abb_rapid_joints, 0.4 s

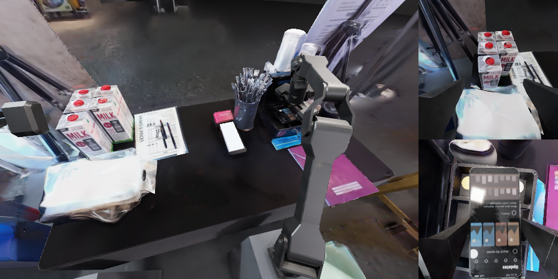R joints -24 138 130 -66 15 54, 467 -539 92, 14 -35 -93, -98 -18 -8, 70. L joints 0 69 75 -44 0 1, 352 279 296, 79 0 -62, -1 -100 -1, 86. Camera 24 -80 535, 63 -13 -77, -20 -98 0
T_ROB_R: MoveAbsJ [-24.2,137.8,130.3,-66.0,15.2,54.3], vmax, fine, tool0;
T_ROB_R: g_MoveTo 70.4;
T_ROB_L: MoveAbsJ [-0.2,69.0,74.9,-44.0,0.1,0.6], vmax, fine, tool0;
T_ROB_L: g_MoveTo 86.0;

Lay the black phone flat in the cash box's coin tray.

T_ROB_R: MoveAbsJ [-23.4,139.4,129.3,-62.4,14.7,55.3], vmax, fine, tool0;
T_ROB_R: g_MoveTo 56.0;
